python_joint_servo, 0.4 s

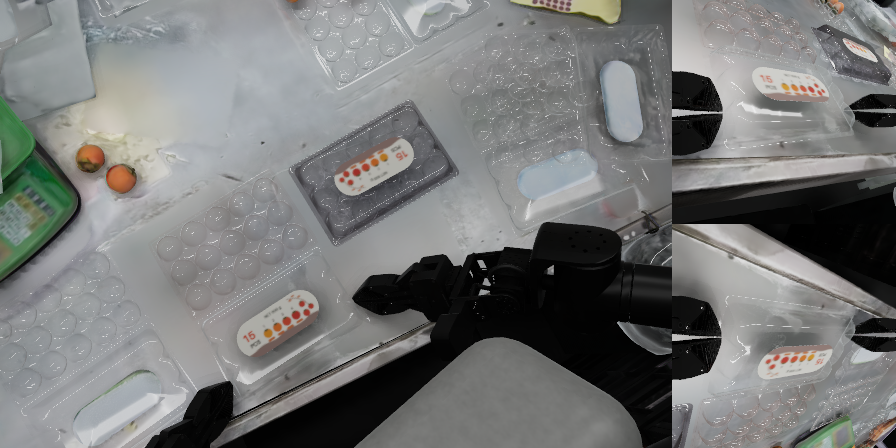R joints -3 -56 55 -114 21 0 19, 269 -37 20, 28 74 -62, 83 14 54, 0. L joints 51 56 -4 -115 -22 -12 -9, 224 204 19, 50 -61 -61, -83 -14 -54, 0. Camera 201 32 1025, 18 -8 -98, -40 -92 0
right.servo_j([-0.060, -0.972, 0.961, -1.994, 0.369, 0.005, 0.334])
right.gripper.move(0.000)
left.servo_j([0.890, 0.975, -0.062, -2.002, -0.379, -0.218, -0.157])
left.gripper.move(0.000)

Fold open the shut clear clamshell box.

right.servo_j([-0.067, -1.000, 0.933, -2.103, 0.289, 0.066, 0.415])
left.servo_j([0.988, 1.015, 0.044, -2.121, -0.285, -0.172, -0.227])
